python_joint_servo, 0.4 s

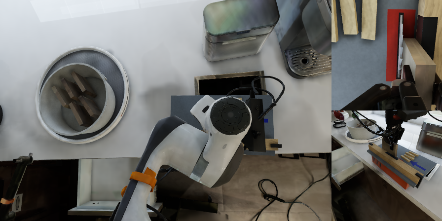R joints -10 3 -13 -117 -1 121 -116, 514 -230 166, -2 -2 -100, -100 -5 2, 17. Camera 456 -173 881, 17 17 -97, 9 -98 -16
arm.servo_j([-0.181, 0.054, -0.231, -2.039, -0.022, 2.104, -2.031])
arm.gripper.move(0.017)

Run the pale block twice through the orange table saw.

arm.servo_j([-0.152, 0.011, -0.201, -2.088, -0.049, 2.114, -1.961])
arm.gripper.move(0.000)
